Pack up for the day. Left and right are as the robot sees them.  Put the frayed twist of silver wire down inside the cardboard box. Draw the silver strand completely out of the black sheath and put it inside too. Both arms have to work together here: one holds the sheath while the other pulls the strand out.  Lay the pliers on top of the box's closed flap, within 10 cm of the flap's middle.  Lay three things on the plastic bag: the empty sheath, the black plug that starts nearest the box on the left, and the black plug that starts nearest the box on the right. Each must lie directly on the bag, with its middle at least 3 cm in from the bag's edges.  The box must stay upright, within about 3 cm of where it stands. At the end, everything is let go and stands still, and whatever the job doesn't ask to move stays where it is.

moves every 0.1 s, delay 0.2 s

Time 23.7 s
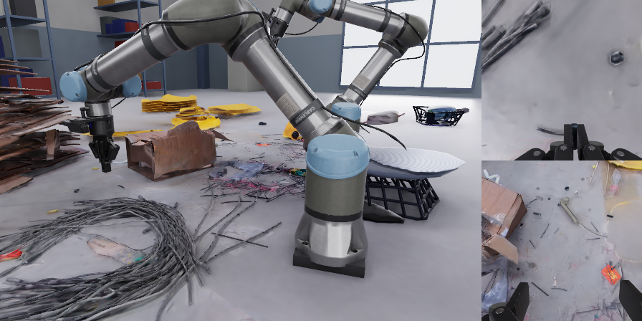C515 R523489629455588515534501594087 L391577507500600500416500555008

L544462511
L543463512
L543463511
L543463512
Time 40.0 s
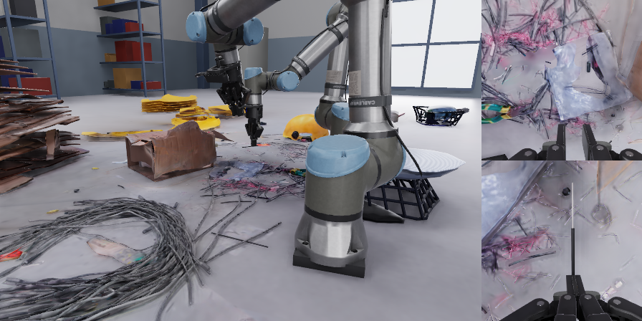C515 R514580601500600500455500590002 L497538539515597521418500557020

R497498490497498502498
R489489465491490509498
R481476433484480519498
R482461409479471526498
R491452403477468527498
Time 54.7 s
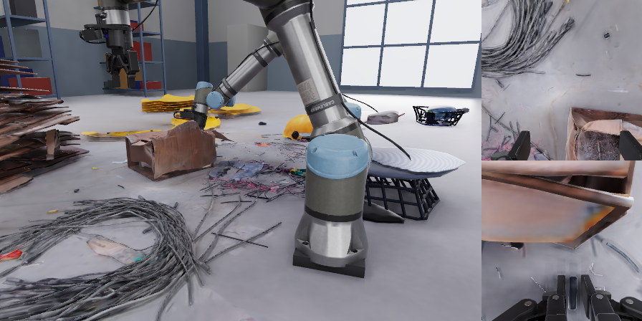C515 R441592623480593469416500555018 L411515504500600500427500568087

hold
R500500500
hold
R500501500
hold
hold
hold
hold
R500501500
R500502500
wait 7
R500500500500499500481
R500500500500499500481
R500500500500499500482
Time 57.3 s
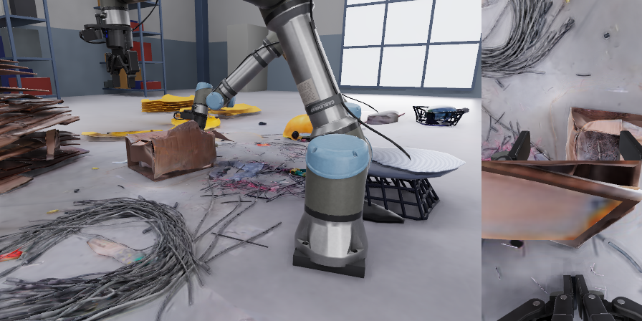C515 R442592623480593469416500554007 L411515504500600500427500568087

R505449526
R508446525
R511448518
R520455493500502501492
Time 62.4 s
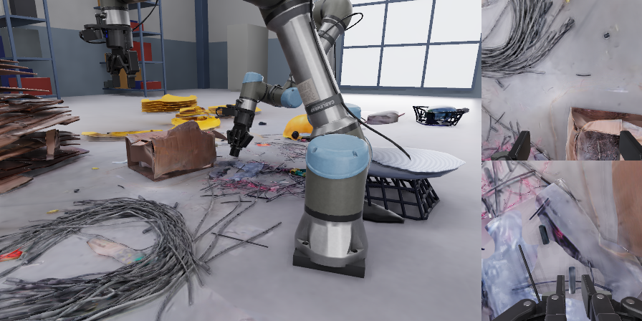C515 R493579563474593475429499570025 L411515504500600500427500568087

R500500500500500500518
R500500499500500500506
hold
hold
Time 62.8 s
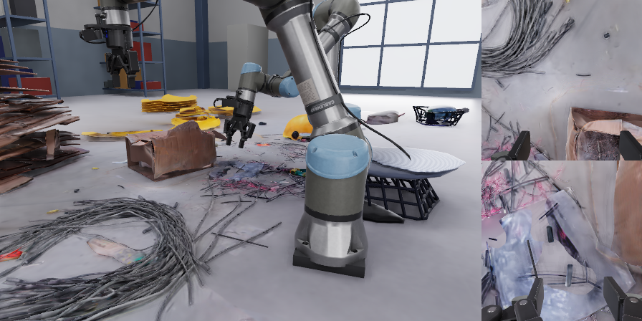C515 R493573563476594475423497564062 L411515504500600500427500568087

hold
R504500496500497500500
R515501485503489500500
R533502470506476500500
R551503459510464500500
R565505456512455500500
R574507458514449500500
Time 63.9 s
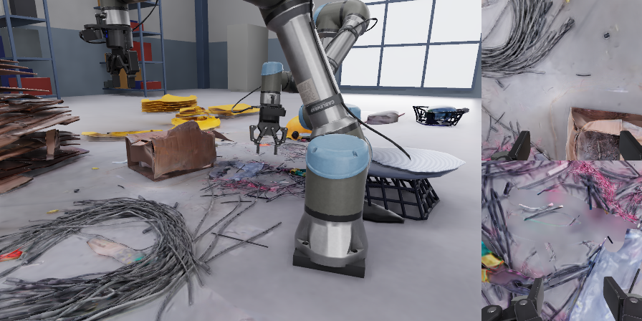C515 R527576542494599484402492484062 L411515504500600500427500568087

R551510501510455500500
R537508504508465500500
R522505504505478500500
R509502502502491500500
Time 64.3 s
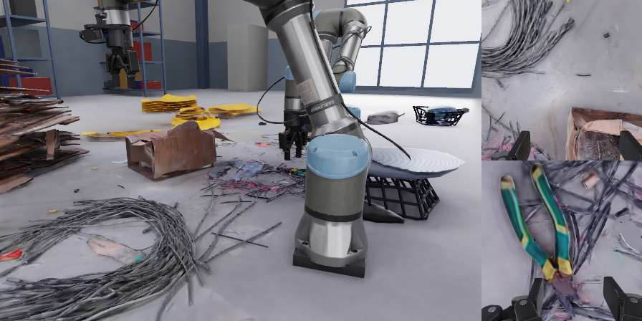C515 R549579540500600497430498428062 L411515504500600500427500568087

R502501501
hold
hold
hold
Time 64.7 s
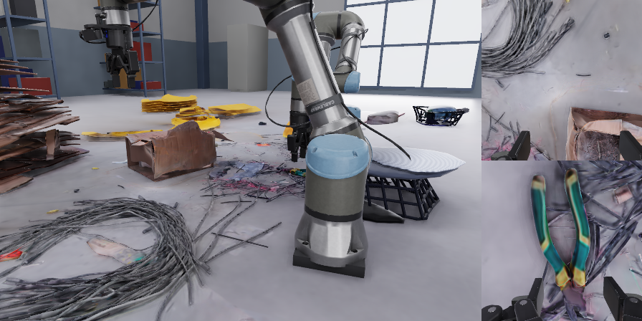C515 R553580541500600500441500419062 L411515504500600500427500568087

hold
R499507500500498500500
R498524500500493500500
R497538503500489500500
R498536504500490500500
R499519504500495500500
R500505501
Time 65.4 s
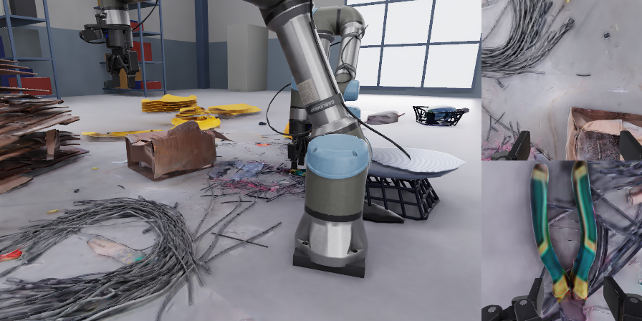C515 R552589541500600500448500415062 L411515504500600500427500568087

hold
hold
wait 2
R500500500500500500460
R500500500500500500460
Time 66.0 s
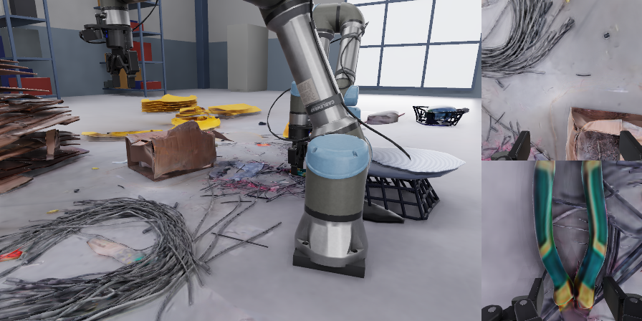C515 R552592542500600500450500413062 L411515504500600500427500568087

R500500500500500500460
R500500500500500500460
R500500500500500500461
R500500500500500500461
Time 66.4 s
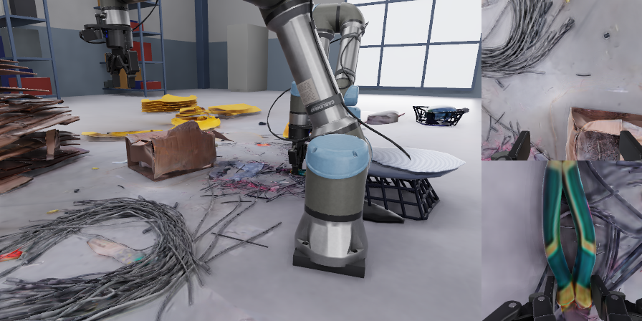C515 R552592542500600500450500413039 L411515504500600500427500568087

R500500500500500500461
hold
R500487500
R500475500
R488462503
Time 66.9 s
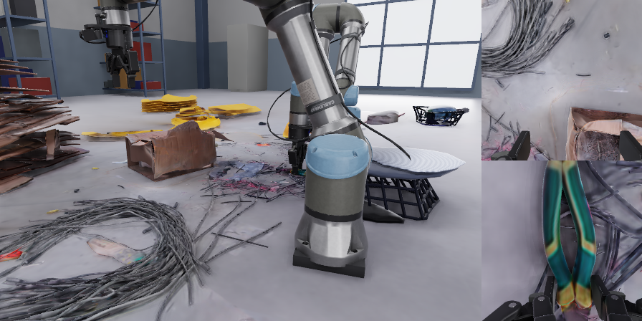C515 R552592542500600500450500413039 L411515504500600500427500568087

R478460507
R463461512500492500490
R458465513500483500490
R453469516500477500490
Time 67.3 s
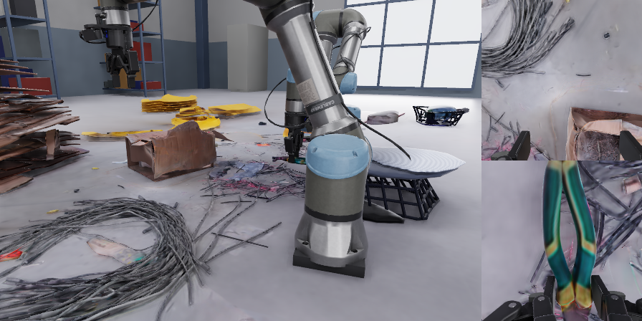C515 R547579544500600500451500413039 L411515504500600500427500568087

R454468515500477500490
R454468516500477500490
R454468515500477500490
R454469516500477500490
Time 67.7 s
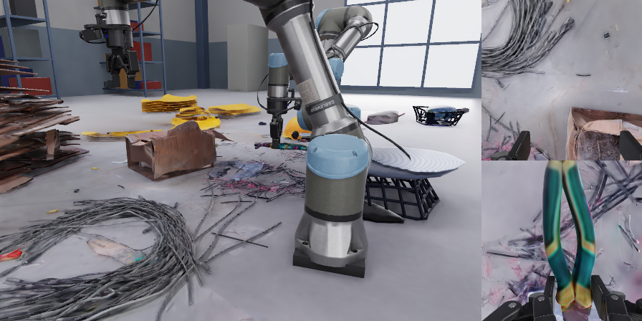C515 R531567549500600500476500403039 L411515504500600500427500568087

R454468515500477500490
R454468516500477500490
R454468516500477500490
R454468516500477500490
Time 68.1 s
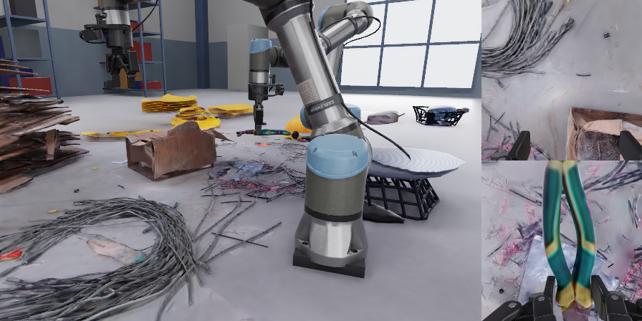C515 R514555555500600500505500400039 L411515504500600500427500568087

R454468515500477500490
R455469515500478500490
R454469515500477500490
R471481510500486500490
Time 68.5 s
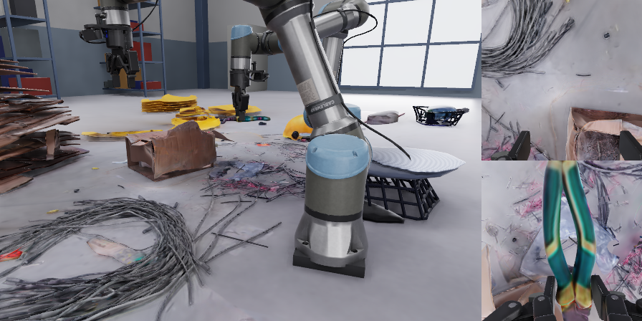C515 R497543560500600500534500406039 L411515504500600500427500568087

R487492504500494500490
hold
hold
hold
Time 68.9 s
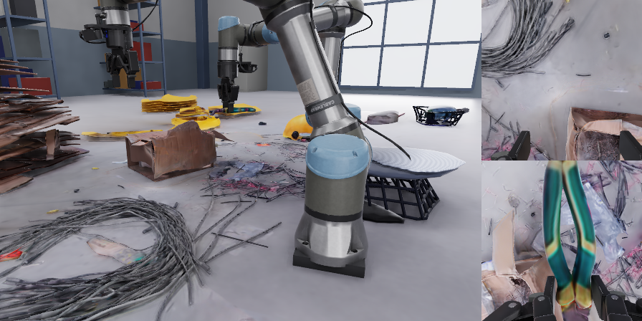C515 R488537563500600500548500412039 L411515504500600500427500568087

R495499500500499500490
R479499500500497500490
R456500500500494500490
R434504503500492500490
R419509507500490500490
R409517514500489500490
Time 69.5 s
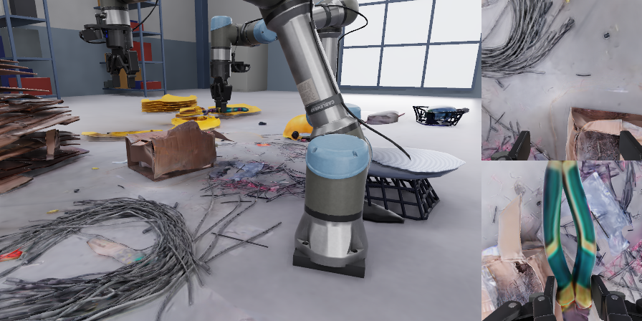C515 R478537563500600500552500415039 L411515504500600500427500568087

R405526520500488500490
R407533527500488499490
R416538530500489500490
R430538531500490500490
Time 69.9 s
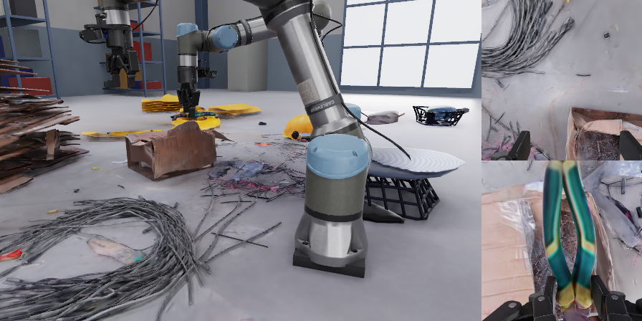C515 R445544568500600500564500423039 L411515504500600500427500568087

R448534527500492500490
R467522519500495500490
R486510509
R496503502
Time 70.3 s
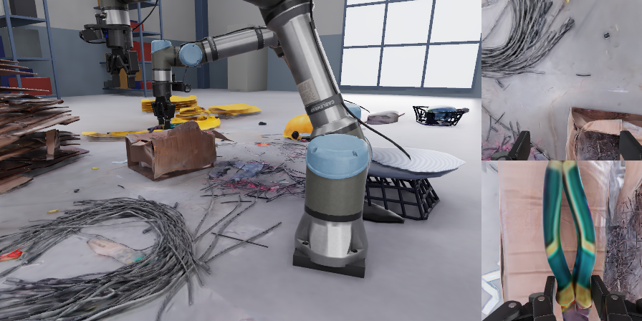C515 R421556578500600500573500431039 L411515504500600500427500568087

hold
hold
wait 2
R500500501500500500514
R500500501500500500511
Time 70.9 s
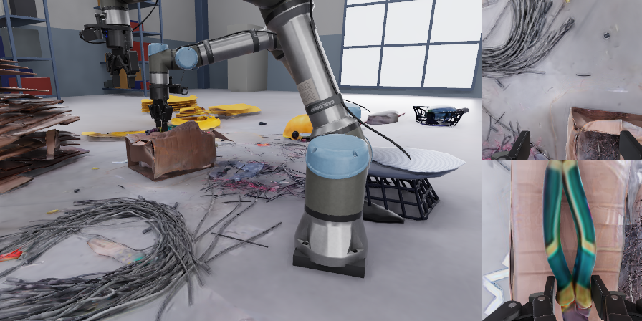C515 R419558580500600500573500432039 L411515504500600500427500568087

R500500500500500500511
R500500500500500500506
R500486500
R500472500
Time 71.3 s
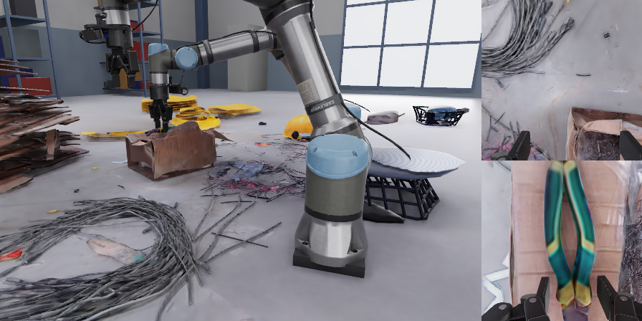C515 R419558580500600500573500432050 L411515504500600500427500568087

R508455502
R515447503
R527445505500500500537
R533447506500500500537
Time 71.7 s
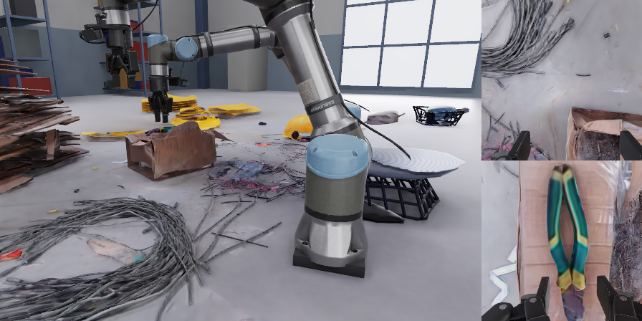C515 R420548580500600500573500432050 L411515504500600500427500568087

R539450506500500500536
R539450506500500500524
R525468504500500500512
R511486502
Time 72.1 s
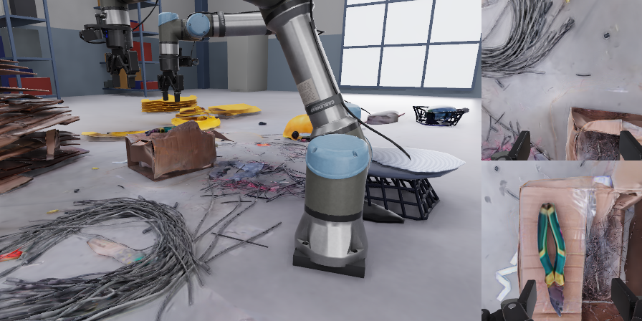C515 R432529582500600500573500432080 L411515504500600500427500568087

hold
hold
hold
hold
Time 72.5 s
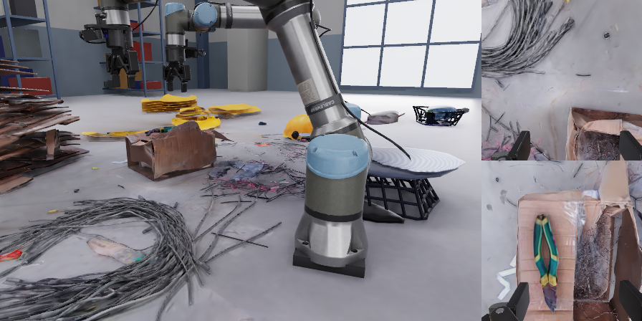C515 R436523583500600500573500432087 L411515504500600500427500568087

hold
hold
hold
hold
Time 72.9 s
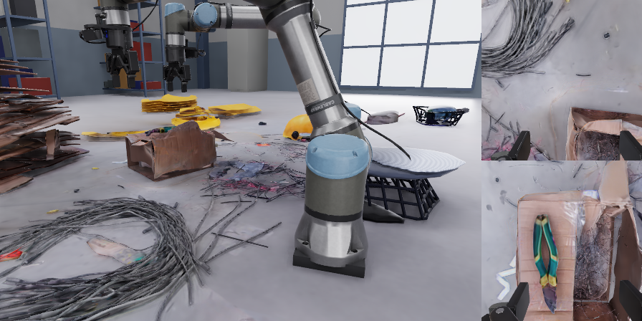C515 R436523583500600500573500432087 L411515504500600500427500568087

hold
hold
hold
hold
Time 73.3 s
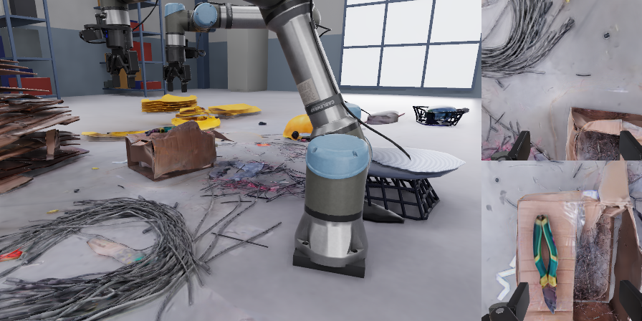C515 R436523583500600500573500432087 L411515504500600500427500568087

hold
hold
hold
hold
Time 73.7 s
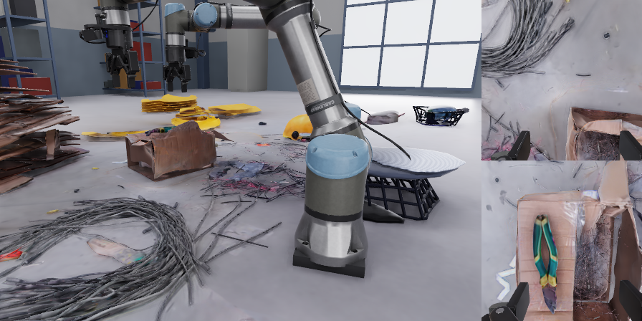C515 R436523583500600500573500432087 L411515504500600500427500568087

done
